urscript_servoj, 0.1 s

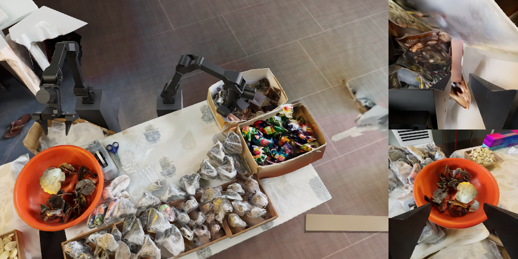R joints -1 70 74 -44 1 0, 354 -237 278, 77 -3 -64, -2 -100 1, 85. L joints 70 109 91 -71 6 22, 142 564 101, 12 0 -99, 74 -67 9, 28. Camera 1001 381 1558, -46 0 -89, 0 100 -1
servoj([-0.0104, 1.2206, 1.2988, -0.7702, 0.0172, -0.0069]) # right
rq_move(3) # right
servoj([1.2240, 1.8997, 1.5940, -1.2322, 0.1111, 0.3820]) # left
rq_move(172) # left

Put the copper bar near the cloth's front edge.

servoj([1.2281, 1.9465, 1.6264, -1.2647, 0.1156, 0.3873]) # left
